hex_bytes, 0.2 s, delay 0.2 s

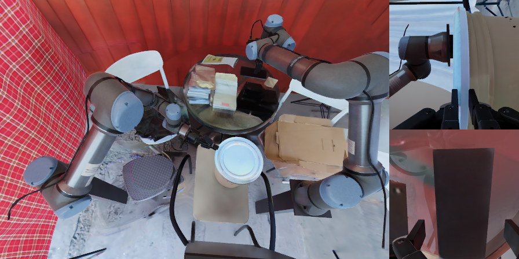R 386 896 860, 0 100 0, 21 0 98, 87. L 124 966 361, 87 3 -50, -2 100 1, 14. Camera 946, 1 90 44, 100 -1 0

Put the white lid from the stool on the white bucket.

8008008008008008000068018157FD81E800813FFE
